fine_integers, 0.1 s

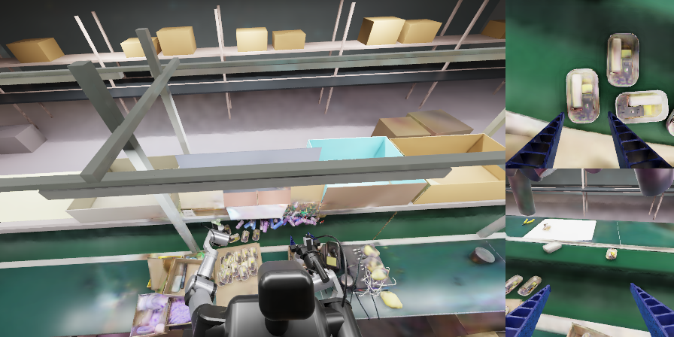R 441 -214 236, 95 16 -26, 17 -99 1, 103. L 526 290 43, 40 12 -91, 29 -96 0, 60. Camera -73 49 1337, 70 -1 -71, -4 -100 -3
44137,-21448,23557,-24150,-2143,-18537,10340,52644,28988,4289,-29740,-4365,-6522,5954

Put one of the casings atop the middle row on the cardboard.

44137,-21448,23556,-24150,-2143,-18537,10340,48122,25681,4943,-30110,-3352,-6429,5887
